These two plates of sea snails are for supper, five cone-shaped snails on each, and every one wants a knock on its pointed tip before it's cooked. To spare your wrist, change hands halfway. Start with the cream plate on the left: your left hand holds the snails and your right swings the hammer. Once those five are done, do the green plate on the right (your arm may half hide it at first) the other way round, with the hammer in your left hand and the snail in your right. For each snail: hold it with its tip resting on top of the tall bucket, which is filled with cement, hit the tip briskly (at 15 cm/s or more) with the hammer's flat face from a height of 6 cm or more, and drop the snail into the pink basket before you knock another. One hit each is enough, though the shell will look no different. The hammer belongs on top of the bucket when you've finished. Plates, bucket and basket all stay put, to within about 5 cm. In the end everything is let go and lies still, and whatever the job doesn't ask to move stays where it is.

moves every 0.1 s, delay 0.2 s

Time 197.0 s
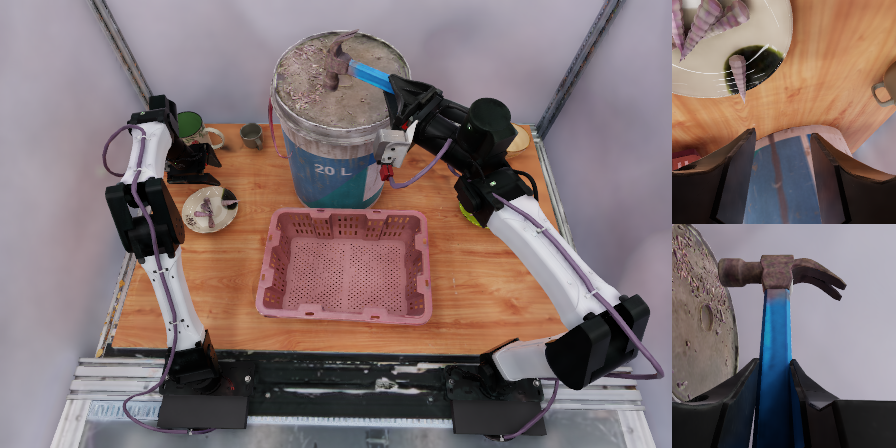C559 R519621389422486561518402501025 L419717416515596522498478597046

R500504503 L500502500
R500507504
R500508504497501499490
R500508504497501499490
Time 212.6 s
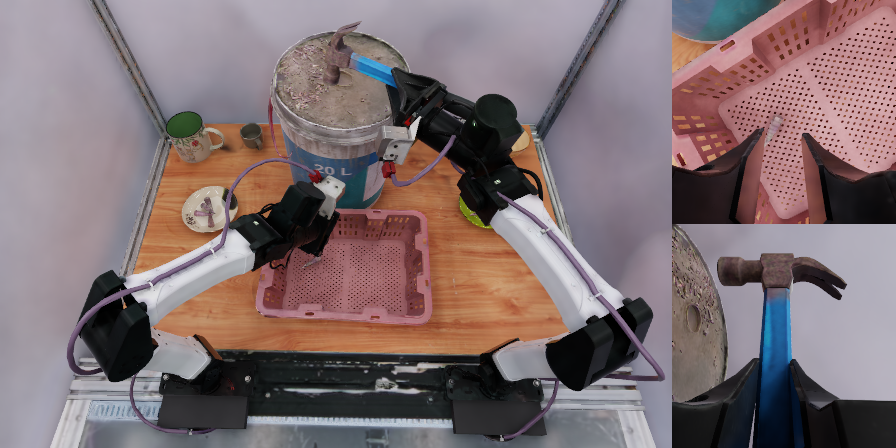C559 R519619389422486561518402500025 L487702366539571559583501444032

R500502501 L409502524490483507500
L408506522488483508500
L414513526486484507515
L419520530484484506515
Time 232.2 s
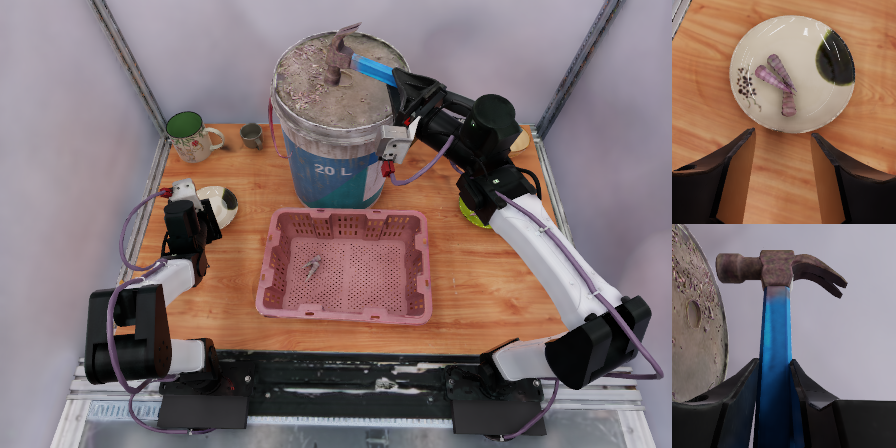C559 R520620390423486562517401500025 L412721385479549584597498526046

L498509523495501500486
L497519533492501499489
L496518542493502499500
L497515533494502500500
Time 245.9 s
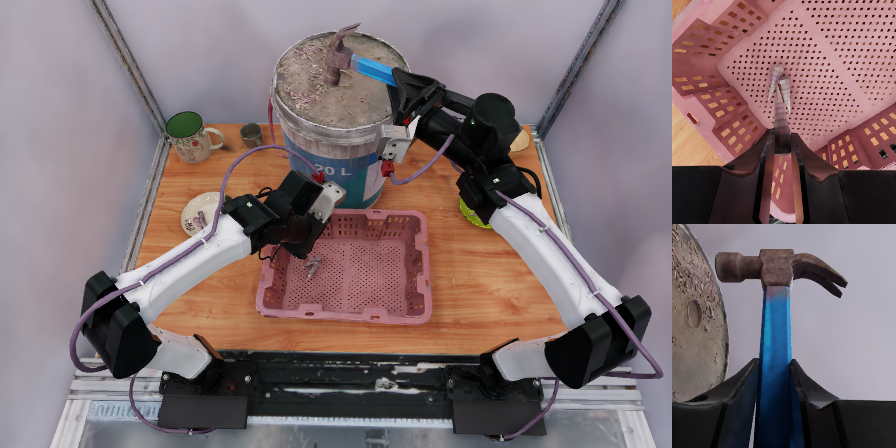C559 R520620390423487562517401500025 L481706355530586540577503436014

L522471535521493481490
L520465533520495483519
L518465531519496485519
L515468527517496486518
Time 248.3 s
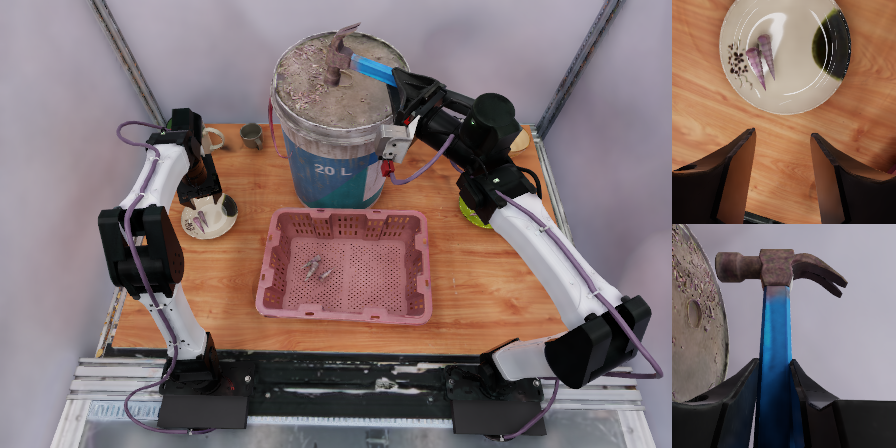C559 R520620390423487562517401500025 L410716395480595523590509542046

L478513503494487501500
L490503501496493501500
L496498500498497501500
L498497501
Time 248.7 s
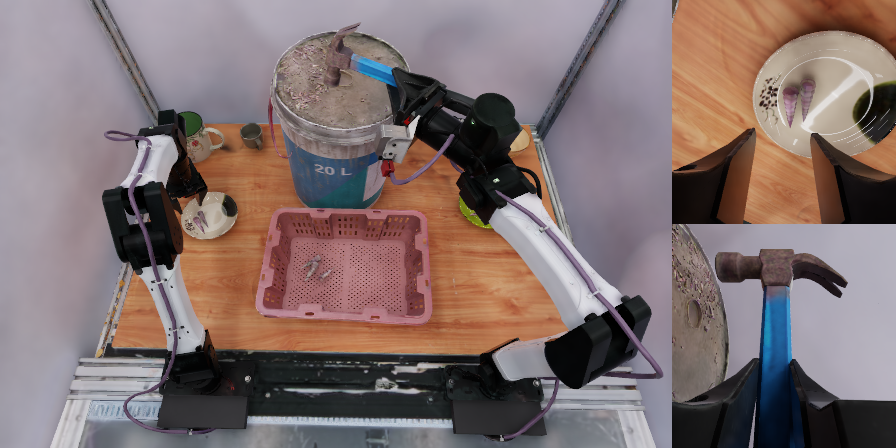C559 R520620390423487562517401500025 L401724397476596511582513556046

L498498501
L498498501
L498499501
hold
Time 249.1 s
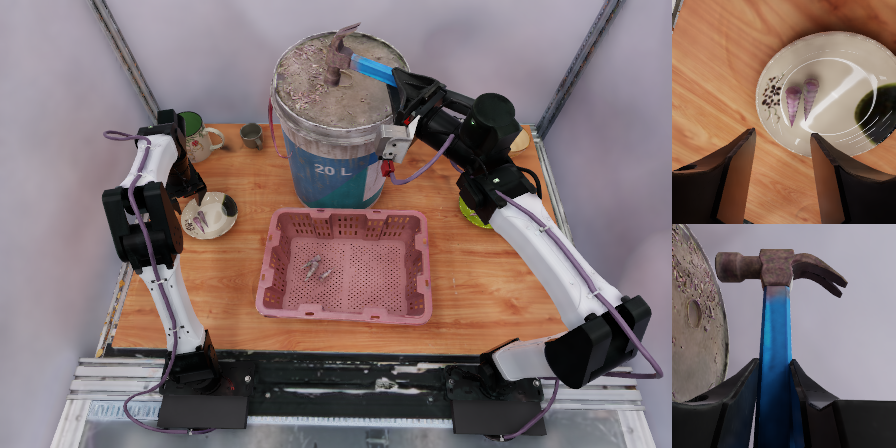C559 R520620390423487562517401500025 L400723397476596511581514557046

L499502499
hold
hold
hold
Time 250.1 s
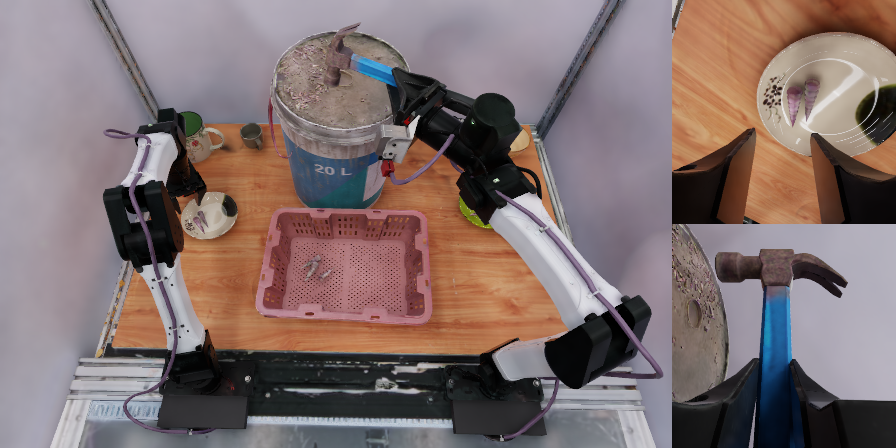C559 R520620390423487562517401500025 L400723397476597509581515557041

L507545483486502497500
L506542485487502497500
L505534487489501498500
L505523489493501498500
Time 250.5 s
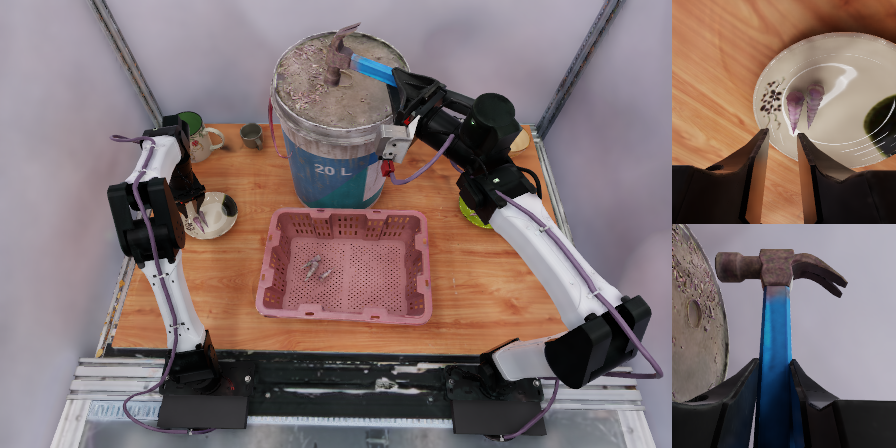C559 R520620390423487562517401500025 L401732395477597501581519555024

L504516491495501499500
L504511492496501499500
L504509493496501499500
L504509493497501499500
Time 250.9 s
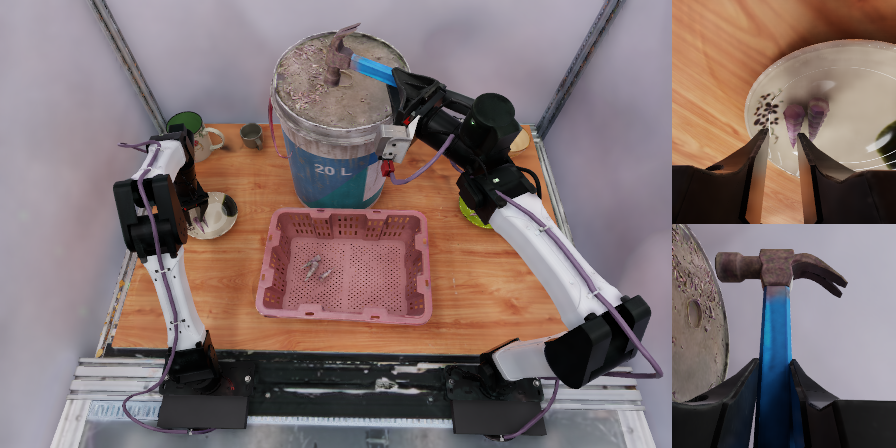C559 R520620390423487562517401500025 L401736394478597497581520554024

L504508493497501499500
L504506494497501499500
L504506494497501499500
L504506494
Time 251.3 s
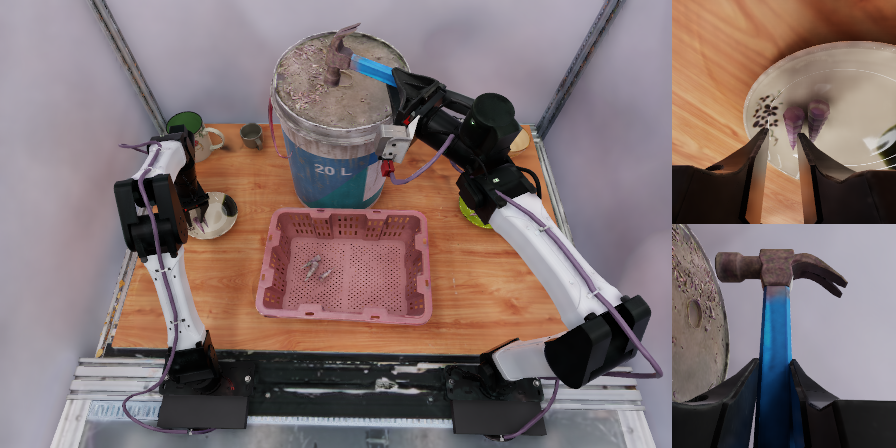C559 R520620390423487562517401500025 L401737393478597496581521554024

L503506494
L503505494
L502504494
L502504495
L501504495
L501504495
L502504495
L502504495
L502504495
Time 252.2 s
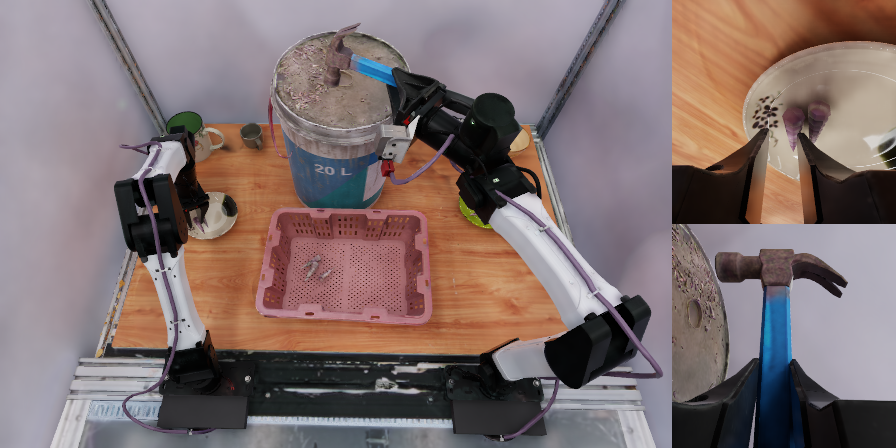C559 R520620390423487562517401500025 L401737393478597496581521554024

hold
L499496504
L500496504
L500496504
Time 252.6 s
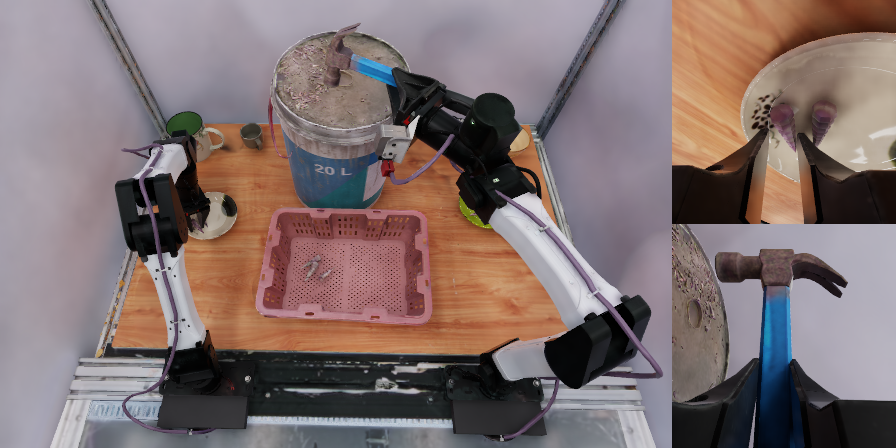C559 R520620390423487562517401500025 L401739391479597492582522553024

L500496504
L499496504
L496495509503500500500
L492495514505499501500
L490496518506499501500
L489498519506498501500
L489499515504498501500
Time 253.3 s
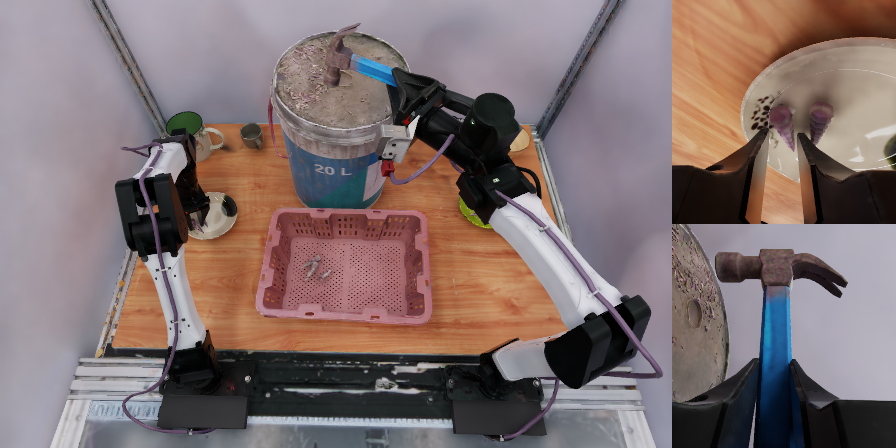C559 R520620390423487562517401500025 L401738393478597494581521554024

L491500511503499500500
L494502507
L496503504
L497502504
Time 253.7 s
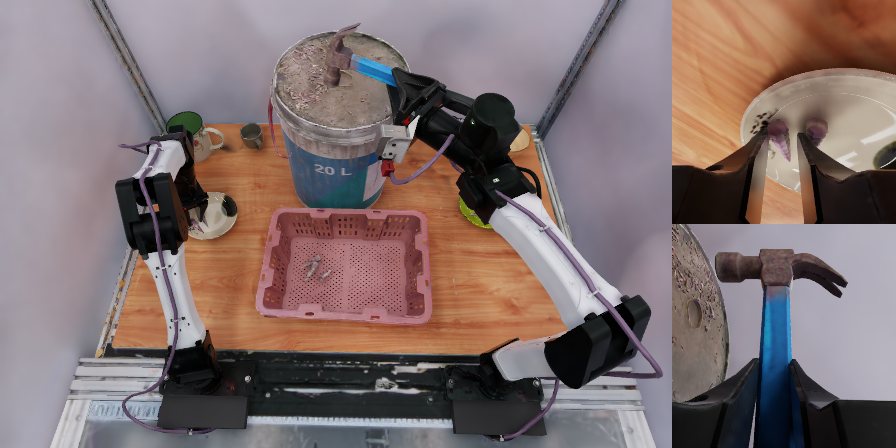C559 R520620390423487562517401500025 L399739395478597495581521555024

L496501504
L497502504
L496501504
L497501504
L497501504
L497501504
L497501504
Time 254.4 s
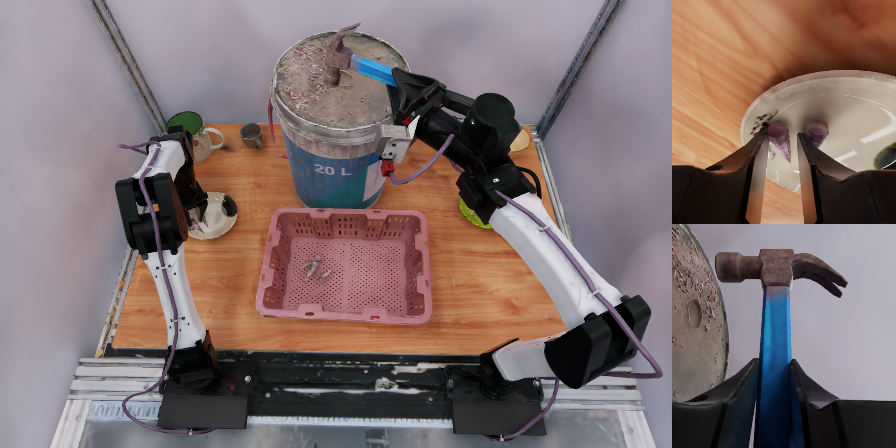C559 R520620390423487562517401500025 L399739395479598495581520555024

L497501504
L497501504
L497501504
L497501504
L497501504
L497501504
L498502503500499501500
L498503503
L498503503500499501476
L500504500499500501476
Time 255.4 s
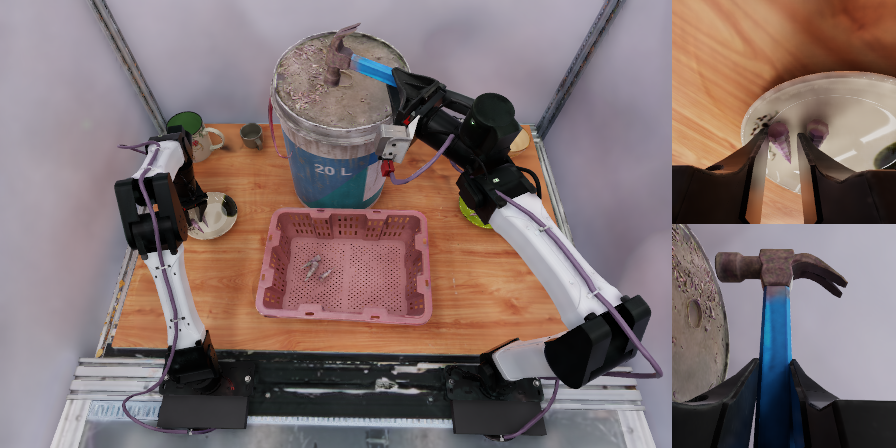C559 R520620390423487562517401500025 L399739396479598497581519555024

L501503497498500501485
L502503496498500501487
L502503496498500501487
L502503496498500501487
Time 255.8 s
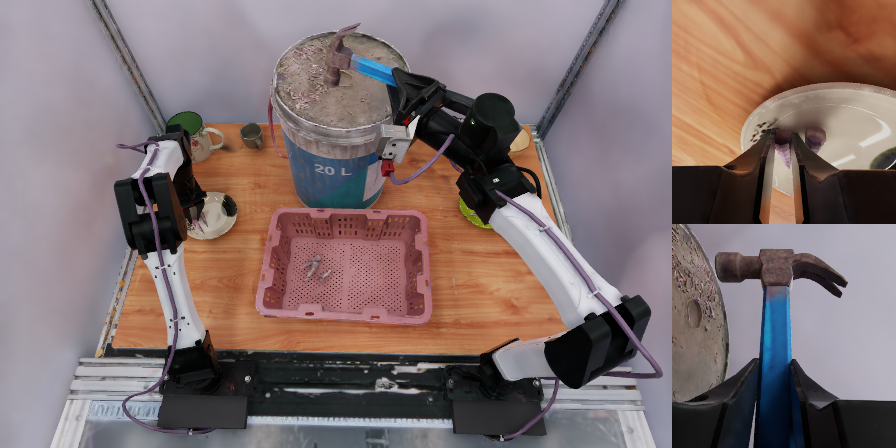C559 R520620390423487562517401500025 L398739397479598498581519556014

L502503496
L501503496
L501503496
L502503496
L502503496
L501503496
L500503496
L500502496
L501502496
L502502496
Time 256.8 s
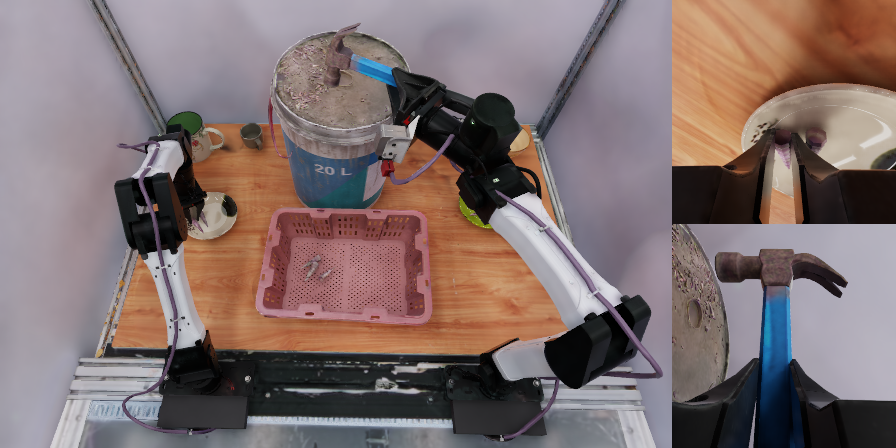C559 R520620390423487562517401500025 L398739397478597498581520555014

L502502496
L502502496
L502502496
L502502496
L502502496
L502496496500500499490
L502489497501500499490
L502477497504500500490
L502466497506500500490
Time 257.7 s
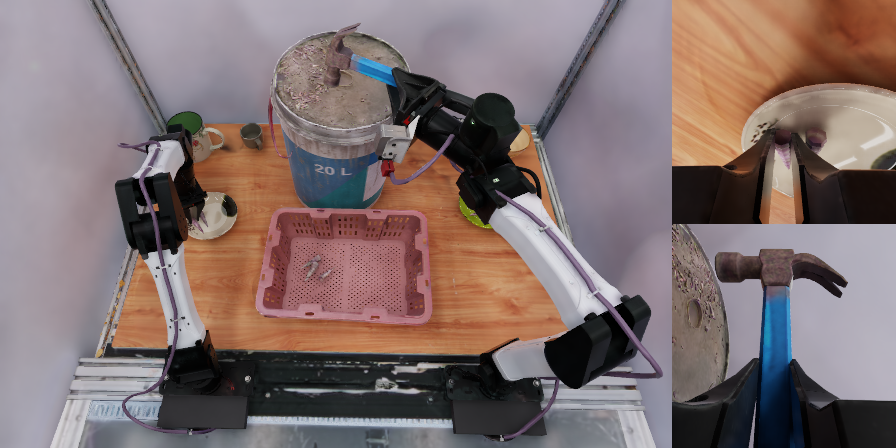C559 R520620390423487562517401500025 L398739397477597498581520555014

L507441506514499500490
L514417516522499500490
L523394528531498499490
L530381534537498497490
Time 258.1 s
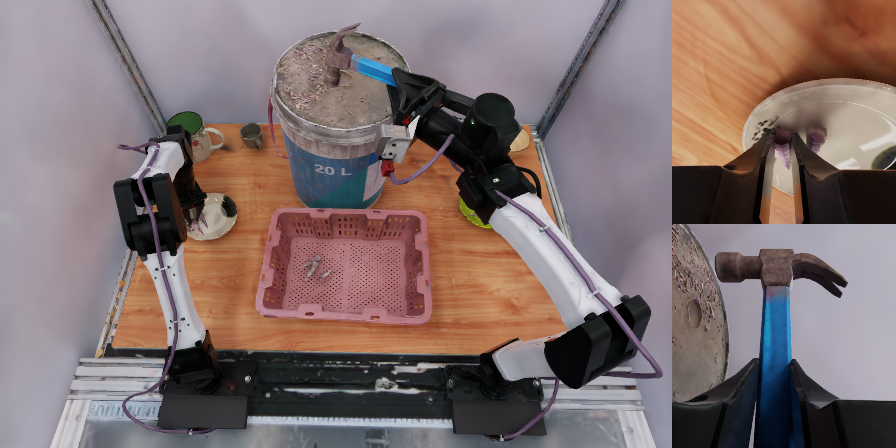C559 R520620390423487562517401500025 L398736397476597501580519557014

L539378534538499495490
L542380533539500492490
L543380526539501490490
L544378518538501489490
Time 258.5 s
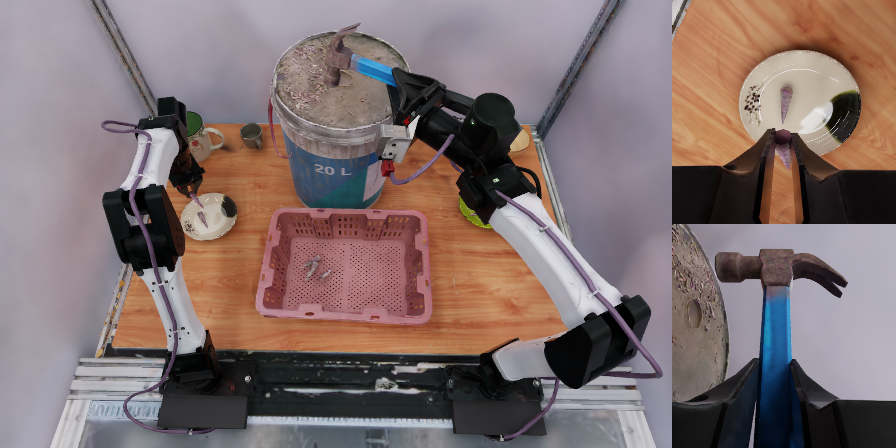C559 R520620390423487562517401500025 L405710406474592528579503562014

L544374510539502488490
L546370505539503487490
L546370494538505486490
L545370487538506486490
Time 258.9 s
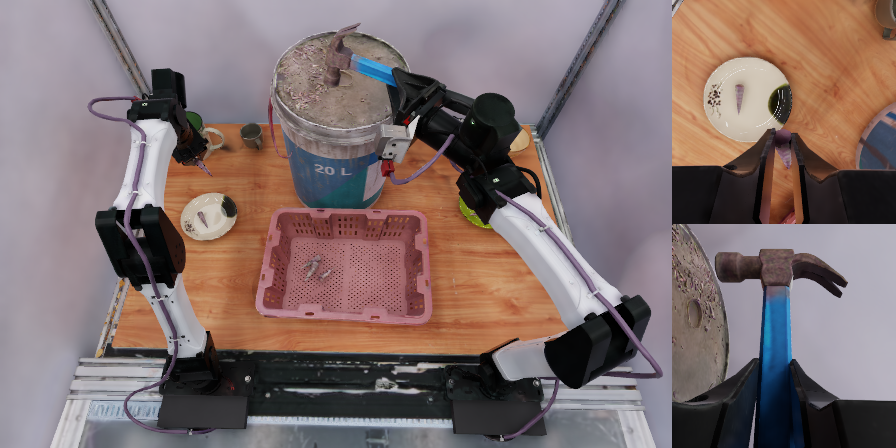C559 R520620390423487562517401500025 L415685410479582553577481560014

L545372478537507485490
L545374470537508485490
L550376468537509483490
L555378466537510482490
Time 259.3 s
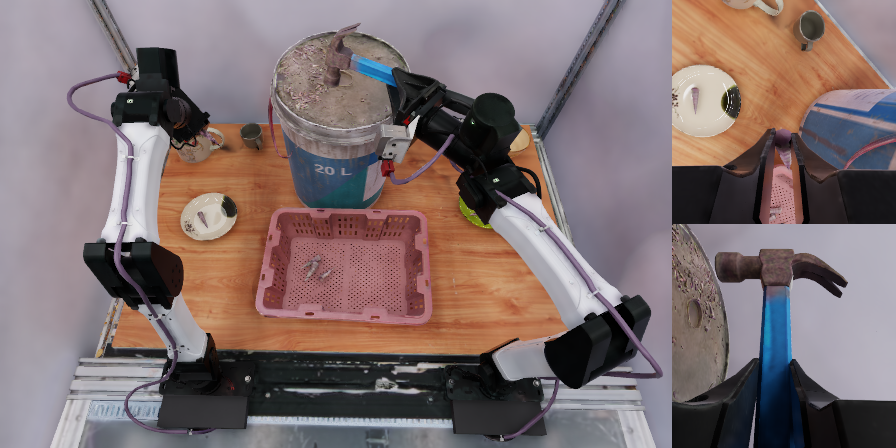C559 R520620390423487562517401500025 L426659408487567573575458551014

L566391477534511480490
L574405486531512479490
L576433502524511480490
L575456513518509481490
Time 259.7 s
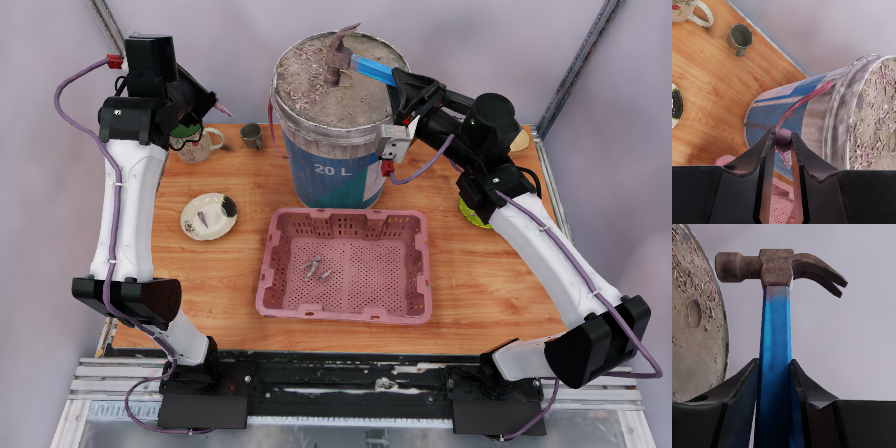C559 R520620390423487562517401500025 L443636404501547588571437532014

L570473520514506484490
L569482523511505485490
L561486517510504487490
L552487511509503488490
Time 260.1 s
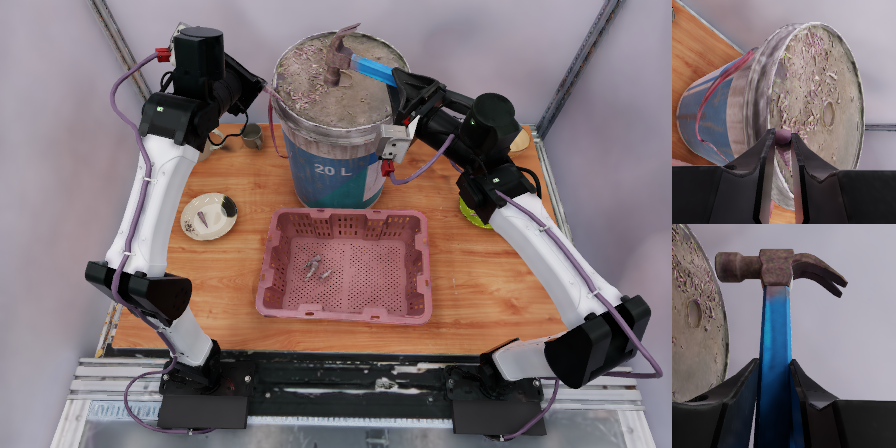C559 R520620390423487562517401500025 L467637411514541590565427524014

L532491504506502491490
L518497500503501494490
L507500498501501497490
L504500496501501498490
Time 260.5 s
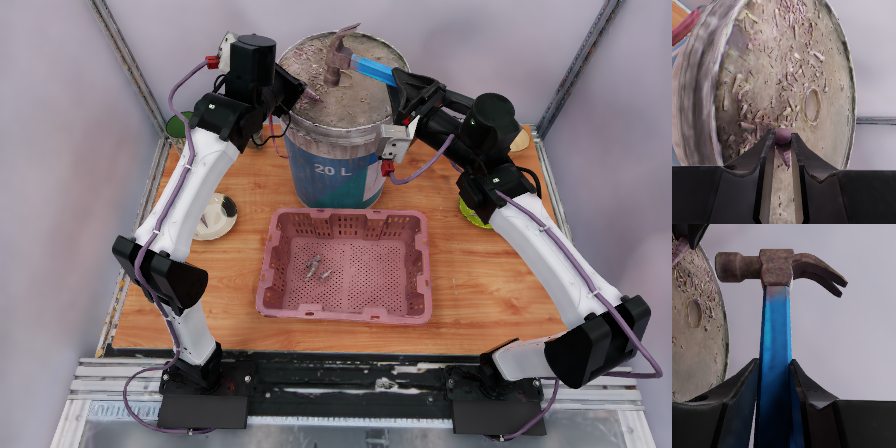C559 R520620390423487562517401500025 L480644415517542589561425524014

L503502495500502500490
L502508493498503501490
L502506490497503502490
L501505488497504503490
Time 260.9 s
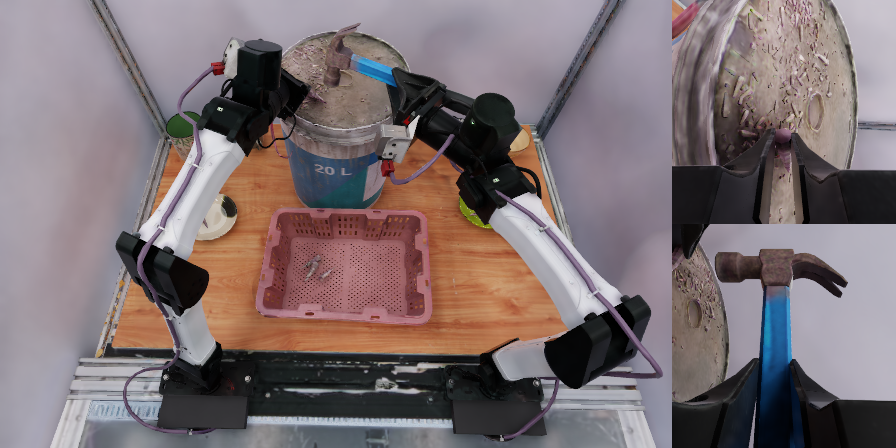C559 R520620390423487562517401500025 L481645417516540590558422524014

L500504487496504504490
L500504487496504504490
L500504486496504504490
L500504486496504504490
L500504487496504504490
L500504487496504504490
L500503487497504504490
L500503488497504503490
L500504491497503502490
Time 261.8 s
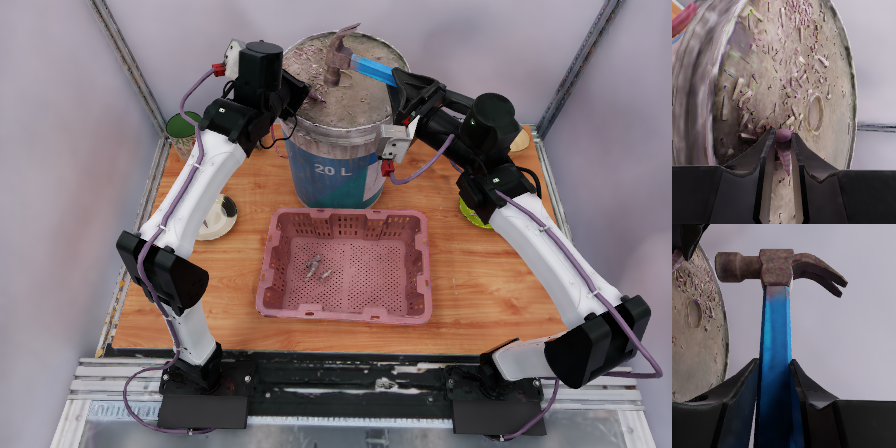C559 R520620390423487562517401500025 L481646417516540590559423524014

L501504496
L502504500
L502504501
L502504501
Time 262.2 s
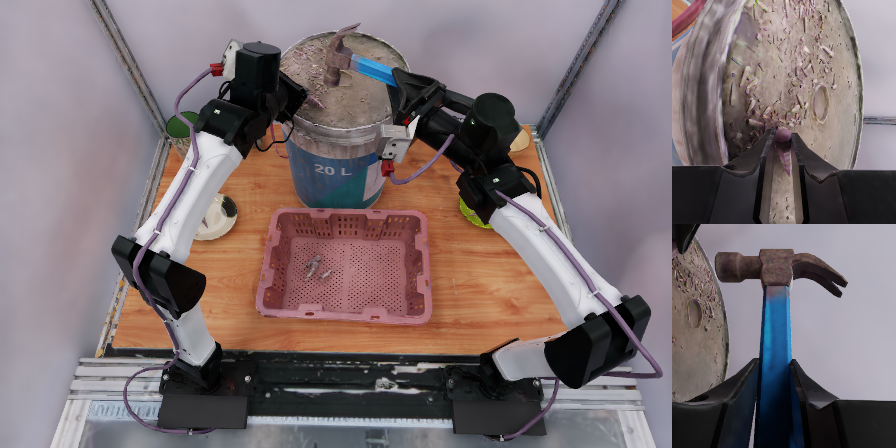C559 R520620390423487562517401500025 L480646414517542589561424524014

L502503501
L502504501
L502504501
L502503501
L501504501
L501503501
L501503501
L501503501
L500503502
L500503502
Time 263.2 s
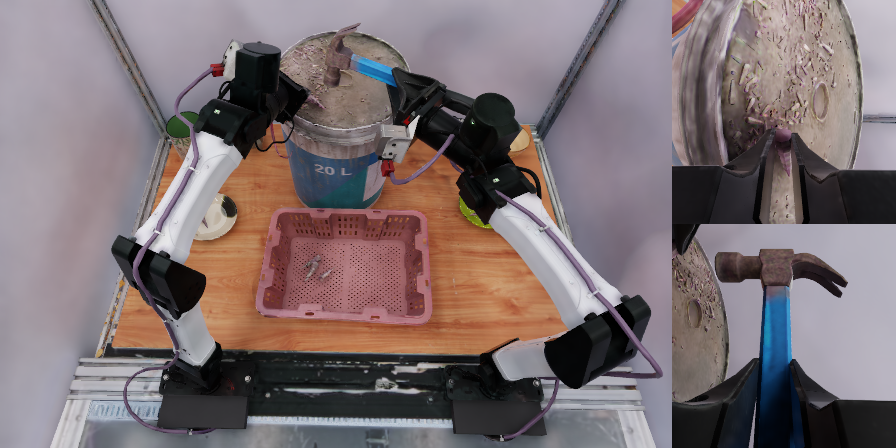C559 R520620390423487562517401500025 L481646414518542589561424524014

R494496507500499501490 L500503502
R488491513501499501490 L500503502
R489491513 L500502502
R491496508 L500502502
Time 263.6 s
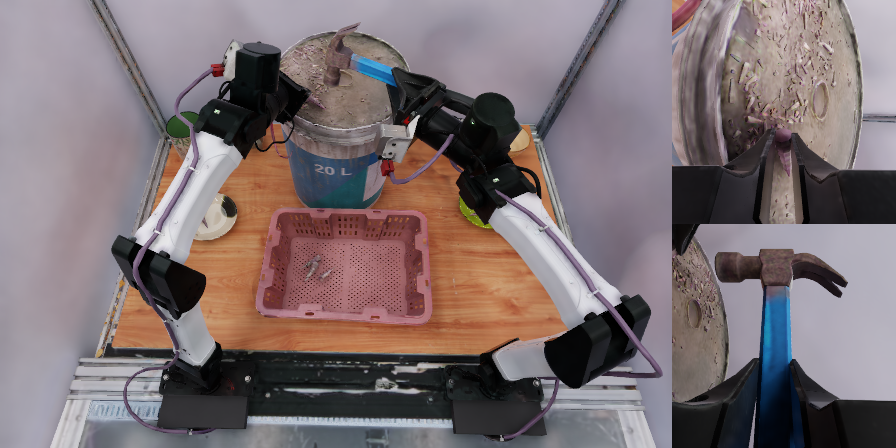C559 R519619391423486562517401500025 L481646414518542589560424524014

R495525504495499498490 L500502502
R495549504490499495490 L500502502
R493583508483499492490 L500502502
R491610510476499489490 L500502502
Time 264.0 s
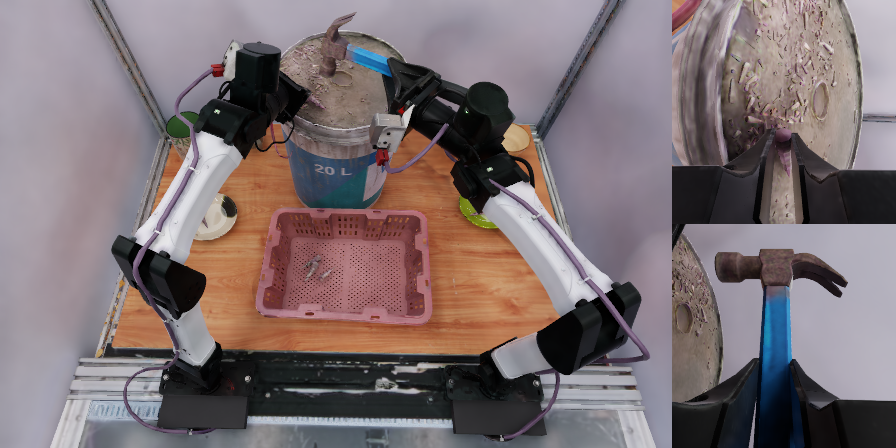C559 R518620394423487562517401500025 L481646414518542589560424524014

R493587506481499491490 L500502502
R495552502488499495490 L500502501
R496507495496498498490 L499501501
R498471490503497501490
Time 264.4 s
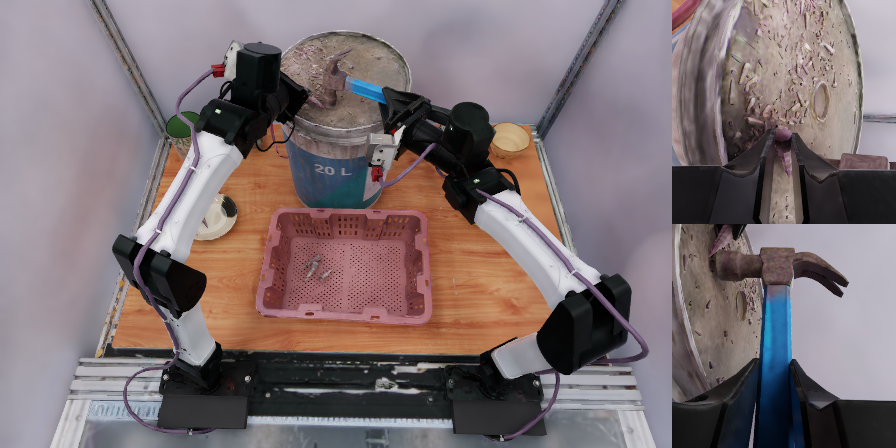C559 R517636397424496564513401509025 L481646414518543589560424524014

R505453481507498503490 L499482500505500499490
R512437472511499505490 L499464501509500497490
R511450474510498505490 L492441488514504500490
R508468477506498503490 L485419475519508503490
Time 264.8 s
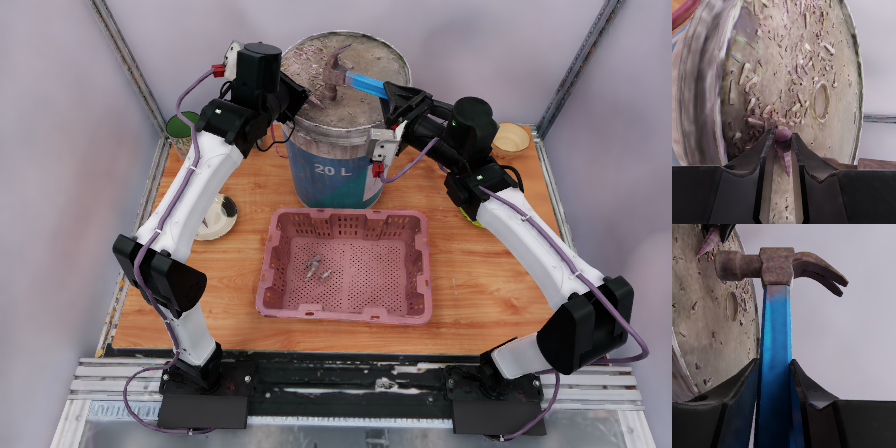C559 R518628396424493564514401506025 L481646414518543589560424524014

R503483485503498501490 L474407451524515510490
R501494492 L466397431528520515490
R500498494 L473417422528526521490
R500498494 L486441419527531526490
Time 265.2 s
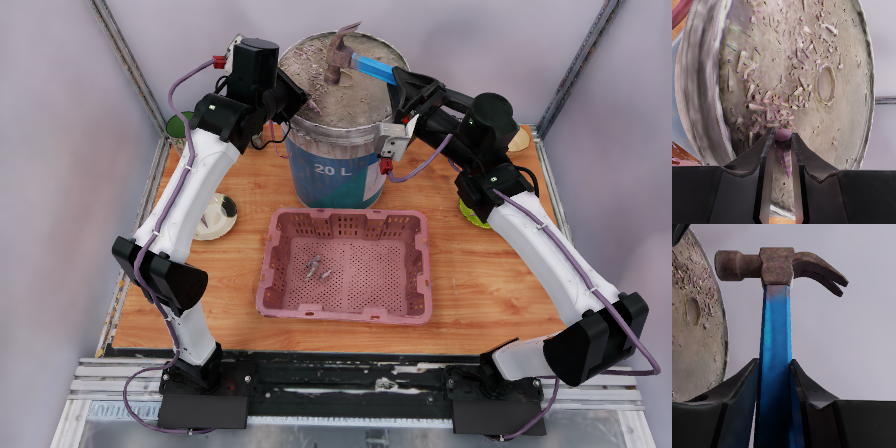C559 R520620391424487563517401500025 L479644407525547585573434515014

R500498495 L507486434520531528490
R500497495 L524524455512529528490
R501495495 L533544471507526525490
R501494495 L532547478507522522490
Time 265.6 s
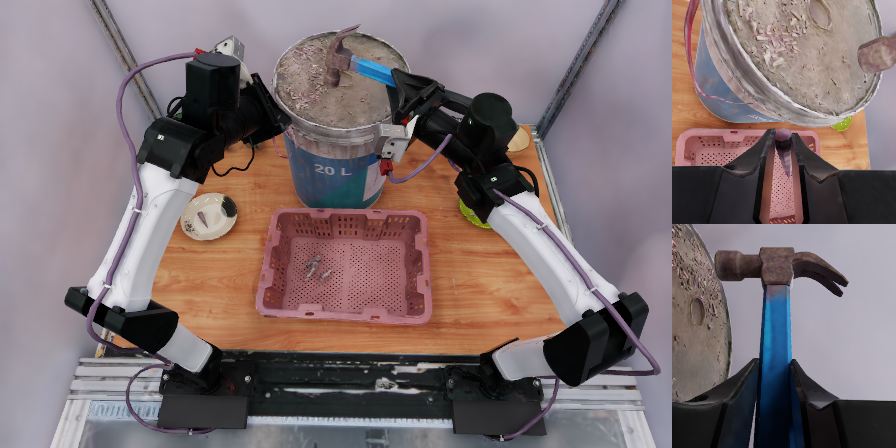C559 R519622391423489563516401502025 L477643384537550578589458485014

R501494496 L526538477509521518490
R501495498 L523531477512520515490
L519526480515519511490
R499501502 L516524484517518508490
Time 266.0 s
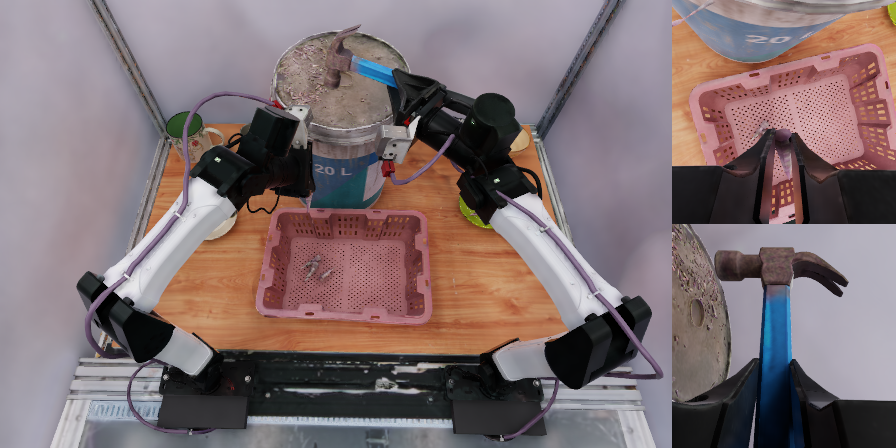C559 R520620390423487562516401500025 L485677371536575555591484462014

R499503502 L514524494519513502490
R499503502 L515525505520509497490
R499503502 L516513517521503490490
R499503502 L519498526522499485490
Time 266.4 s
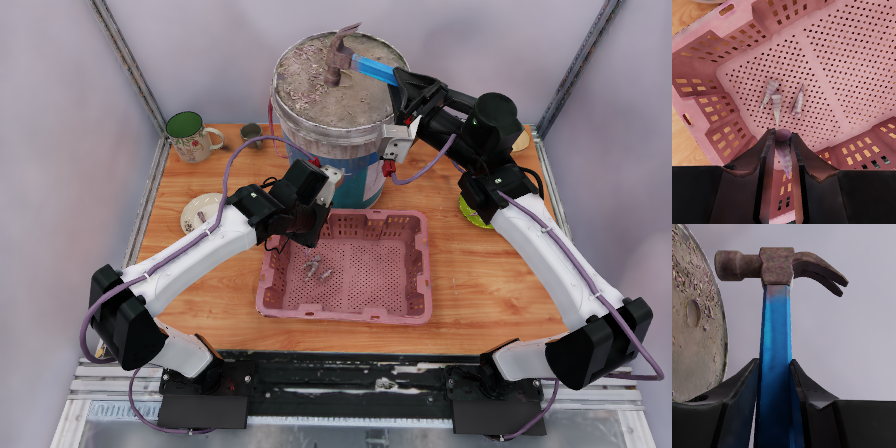C559 R520619389423487562517401500025 L484702358530585543582500443014

R499503502 L524473533523497482490
R499503502 L526457535523496480490
R499503502 L526450533522496481520
R499503502 L523451530520496482520
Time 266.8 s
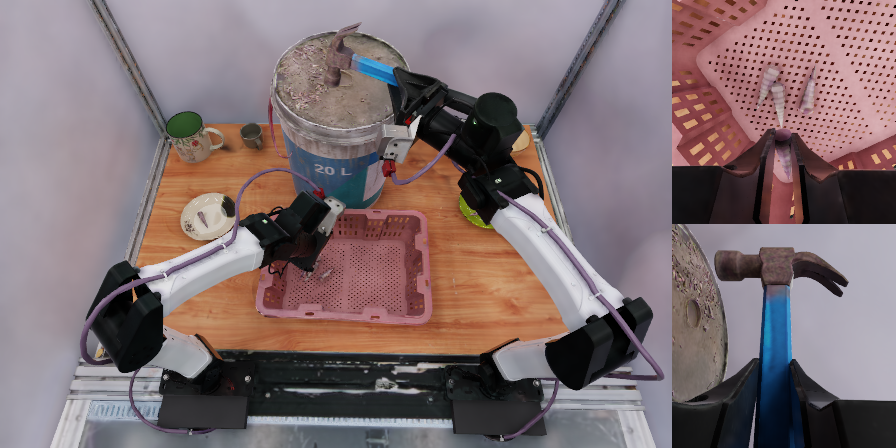C559 R520619389423487562517401500025 L483714357529586543580503440014

R499503502 L520453527519496483518
R499503502 L519453526518496484500
R499503502 L518456524517496485500
R500503502 L517465521513497487500
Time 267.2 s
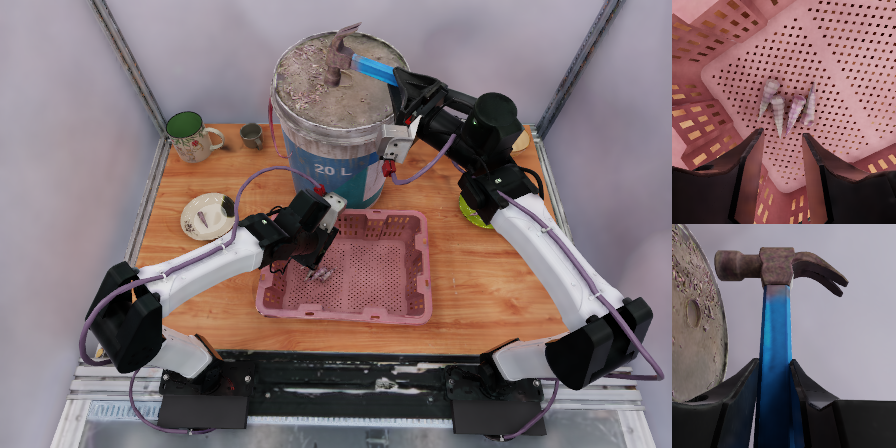C559 R520619389423487562517401500025 L485710359532582548580503441033

R500503502 L516475517510498490500
R500503502 L498482521505494493500
R499503502 L479486526501491496500
R499502502 L450488530497485499500
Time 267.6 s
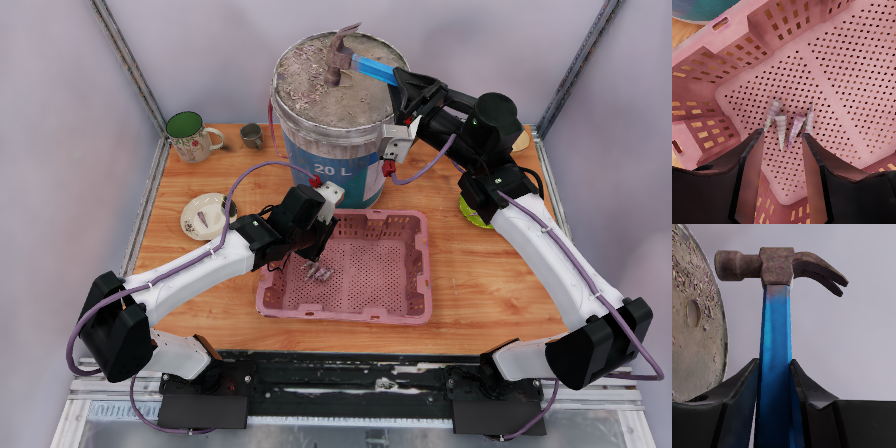C559 R520619389423487562517401500025 L487704362537575555582502442033

R499503502 L427491531493481501500
R500503502 L414495522488479502500
R500503502 L410497514485480502500
R500502501 L412502512481478500514
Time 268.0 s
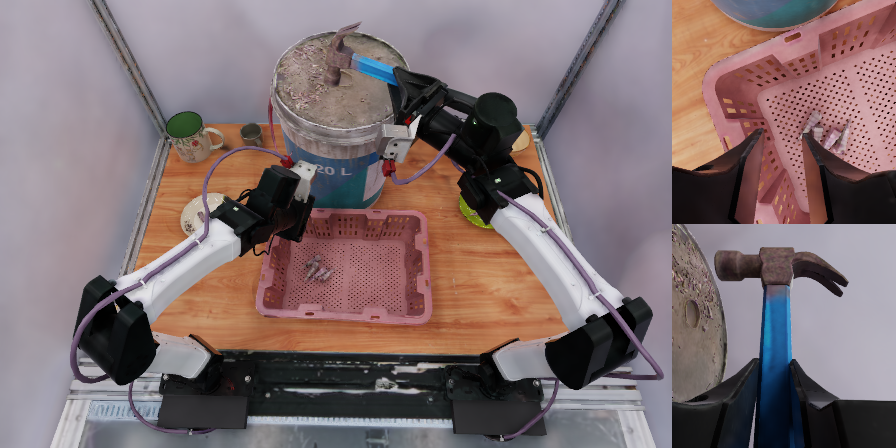C559 R520619390423487562517401500025 L467701375523575562593501463033

L414506511478475498514
L420517519475472496510
L426529525473470494500
L434542530473469491500
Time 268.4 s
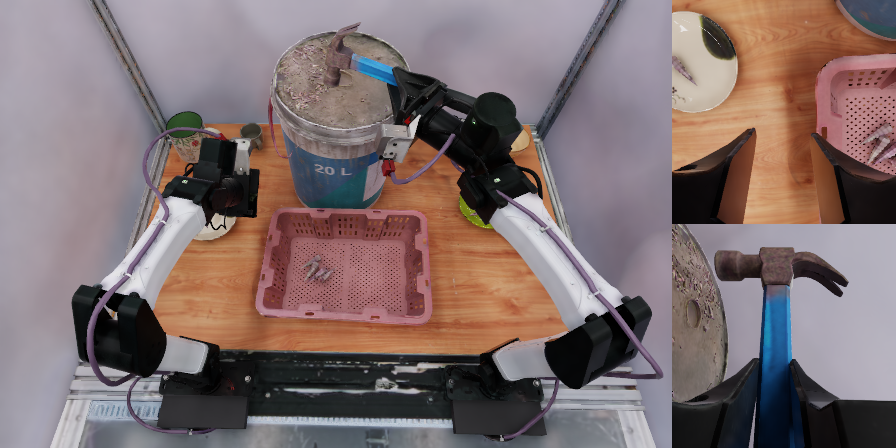C559 R520620390423487562517401500025 L437698383504582557600498495046

L440549532475467490500
L445553528478468490500
L447554524480468490500
L457546513484474492500
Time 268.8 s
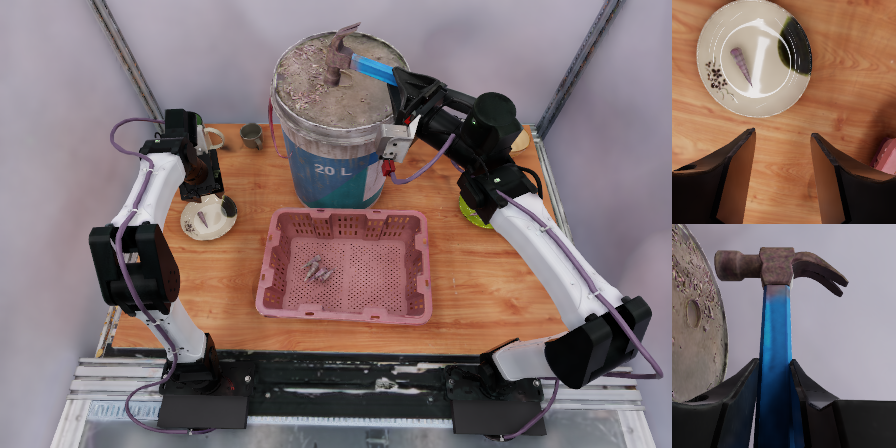C559 R520620390423487562517401500025 L416711397493592538596496528046

L467537505486479493500
L483523495490487495500
L494512492493492496500
L499506490494496497500
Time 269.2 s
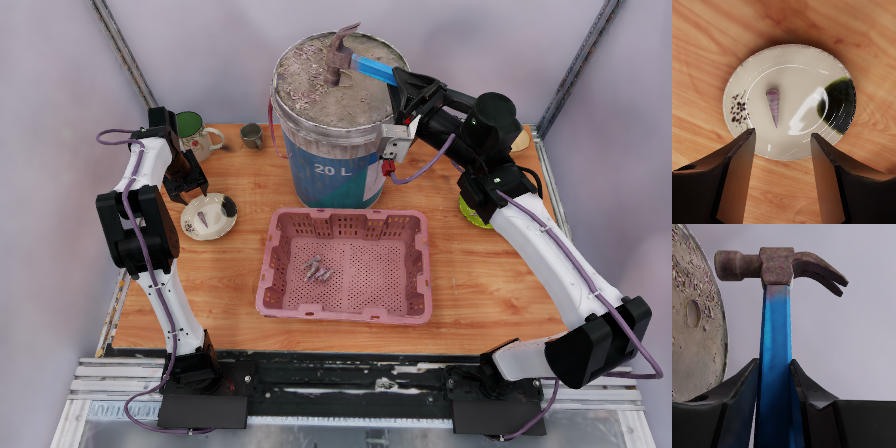C559 R520620390423487562517401500025 L403722403491596526587495550046

L500506490494497497500
L499505490494498497500
L499506491495498497500
L499507491495499498500
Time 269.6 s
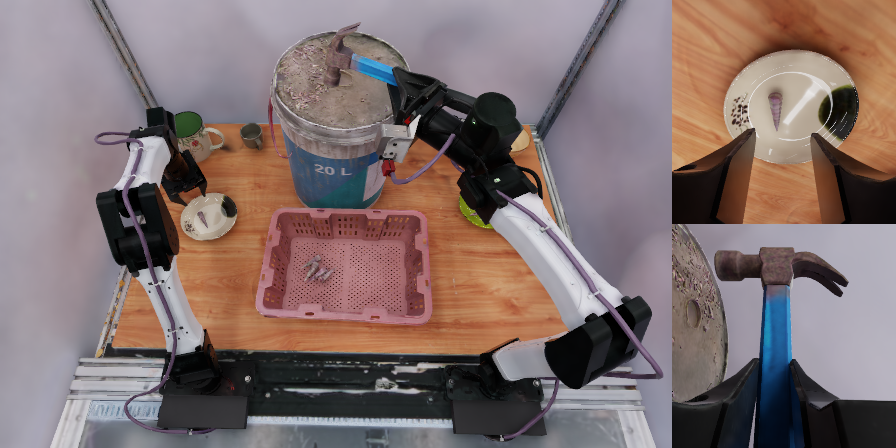C559 R520620390423487562517401500025 L403722403491596525585495552046

L499507493496499498500
L501505495497500498500
L502503498
hold
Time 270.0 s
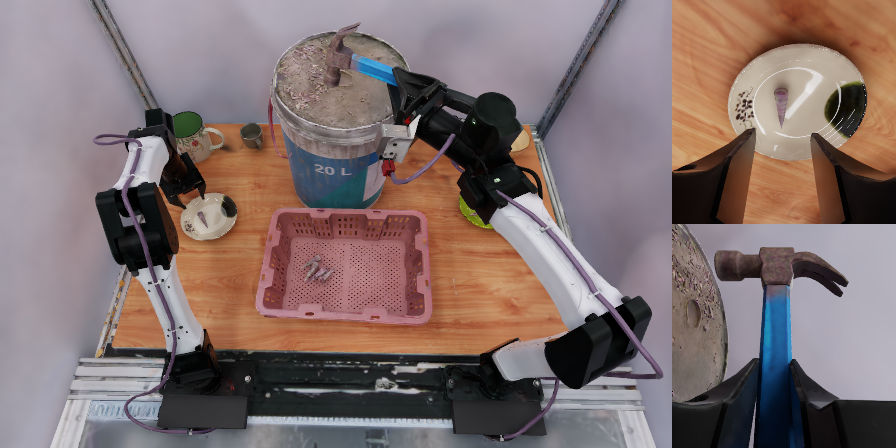C559 R520620390423487562517401500025 L403724401492598520584496553046

L501498502
L500498502
L500498502
L500499502
L500498502
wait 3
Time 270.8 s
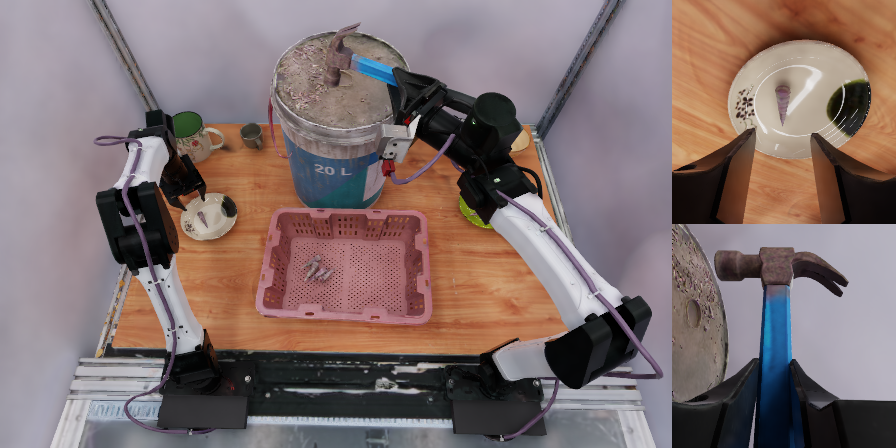C559 R520620390423487562517401500025 L403724401492598520584496553046

hold
hold
L500514501498500500486
L500528502495501499486
L500538501492501499490
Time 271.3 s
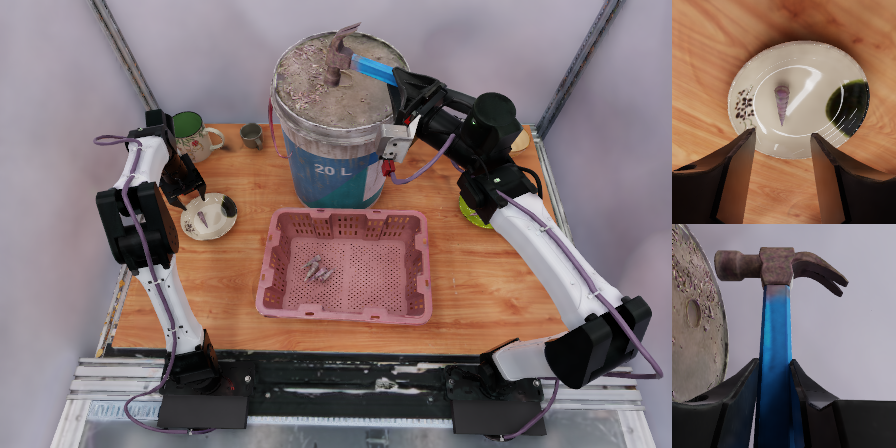C559 R520620390423487562517401500025 L403724401492598520584496553043

L500543501491501498500
L500534501493501499500
L500524503496501499500
L500515504
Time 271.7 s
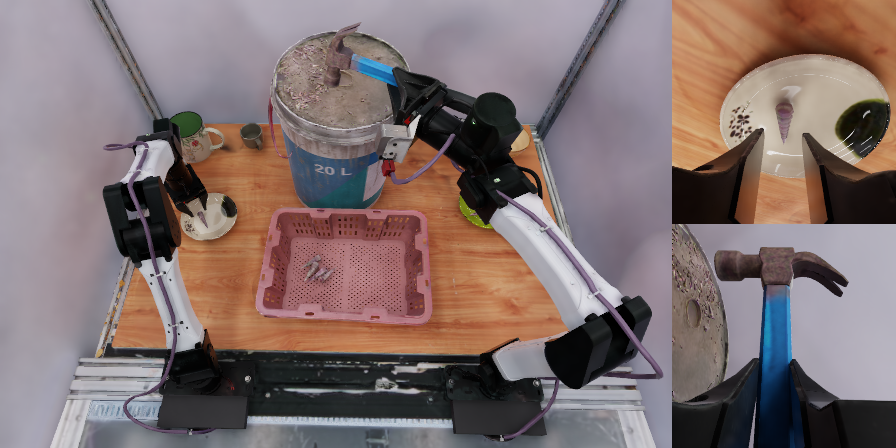C559 R520620390423487562517401500025 L403736400495599510584499554033

L500512504499501500500
L500509502
L500507502
L500505501
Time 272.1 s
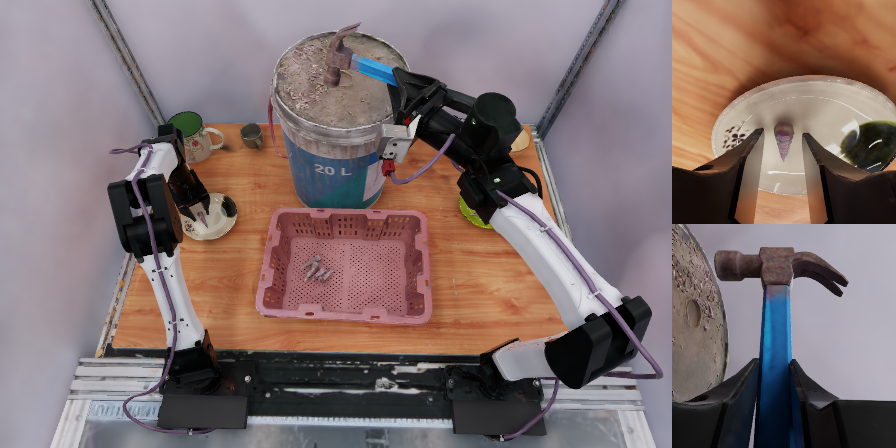C559 R520620390423487562517401500025 L403740401495600508584500554033

L500503501
L500504501
L500504501
L500504501
L500503500
L500503500
L500503500
L500503500
L500503500
L500503500
L500502500500500500468
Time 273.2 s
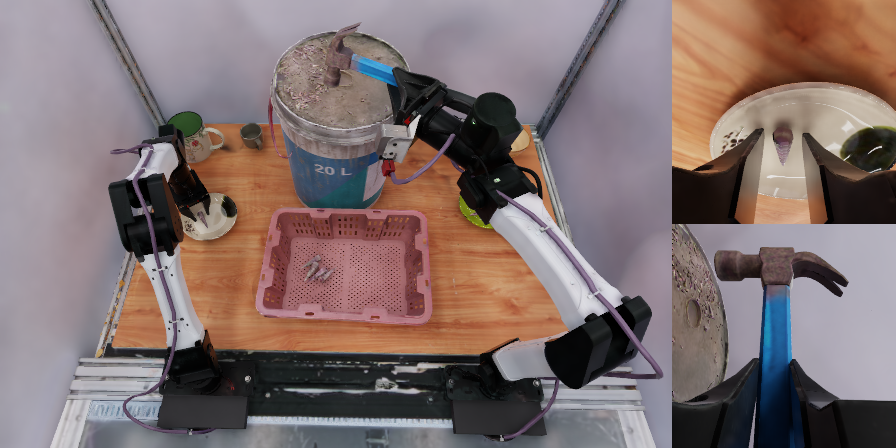C559 R520620390423487562517401500025 L403740401495600508585500553033

L501500500500500500468
L500501499500500501478
L501500498499500501487
L500501498499500500487
